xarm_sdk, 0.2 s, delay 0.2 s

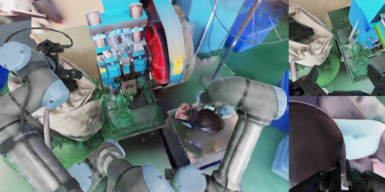R 516 -560 -113, 0 0 -100, 87 -49 0, 10. L 370 288 463, 48 -2 -88, 0 -100 3, 88. Camera -96 -47 1053, 54 1 -84, 2 -100 0
right.set_servo_cartesian([516.1, -559.7, -112.6, 180.0, 0.3, 60.8])
right.set_gripper_position(95)
left.set_servo_cartesian([370.5, 288.4, 463.1, 178.3, -28.6, 1.1])
left.set_gripper_position(850)

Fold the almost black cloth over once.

right.set_servo_cartesian([487.5, -548.4, -60.5, 180.1, 0.0, 68.4])
right.set_gripper_position(0)
